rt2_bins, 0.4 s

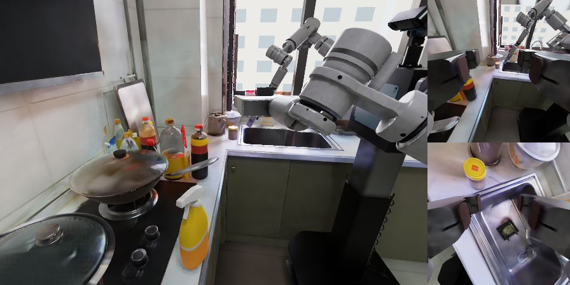R 491 -516 348, 30 -42 -85, -51 -83 23, 101. L 559 135 620, 9 -99 -14, -100 -9 -1, 102. Camera 636 881 767, 8 -92 -38, -100 -9 0

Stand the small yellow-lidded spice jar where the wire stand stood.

0 152 135 123 118 95 108 1 128 128 128 128 128 128 4
